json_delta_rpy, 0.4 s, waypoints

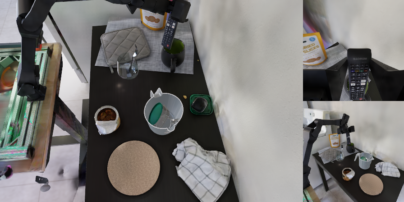R 559 188 246, 67 45 -59, 66 -72 20, 36. Camera 432 -410 714, 3 45 -89, 100 -7 0

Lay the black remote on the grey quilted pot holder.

{"arm": {"position": {"x": -69.3, "y": 44.5, "z": -32.3}, "rotation": {"roll": -19.8, "pitch": 11.9, "yaw": 16.9}, "grip": 0.25}}
